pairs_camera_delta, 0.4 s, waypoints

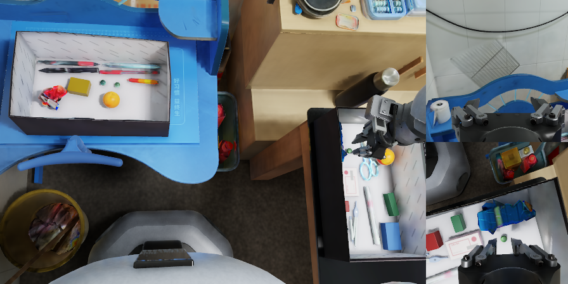R 341 14 871, -13 22 97, 26 -93 25, 26. L -409 -132 569, 19 -85 48, 96 26 8, 90. Camera 906, 13 -21 -97

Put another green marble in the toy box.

R: position x=-36 y=-29 z=-108 rotation rx=+0.4 ry=+0.1 rz=-0.2 grip=+9
